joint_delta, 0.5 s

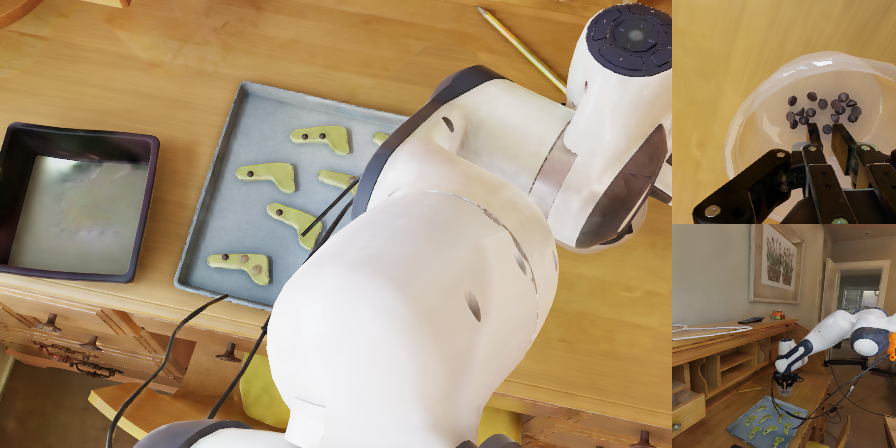R joints 6 57 -32 -84 24 140 48, 691 -273 16, 5 -21 -98, 97 24 -1, 12. Camera 323 -14 843, 36 3 -93, 8 -100 0

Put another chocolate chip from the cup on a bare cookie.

R496503503505501502501499
